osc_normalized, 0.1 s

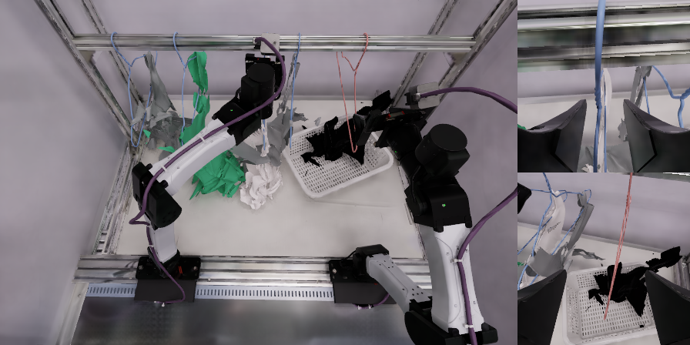R 266 -251 458, 97 24 -1, 24 -97 -1, 88. L 458 3 426, 100 -6 -1, -6 -100 -1, 42. Camera -178 4 957, 50 2 -87, 2 -100 -1

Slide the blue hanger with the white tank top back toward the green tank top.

[0.000, 0.000, 0.000, 0.000, 0.000, 0.000, -1.00, 0.004, -0.001, -0.002, 0.000, 0.000, 0.000, 0.05]
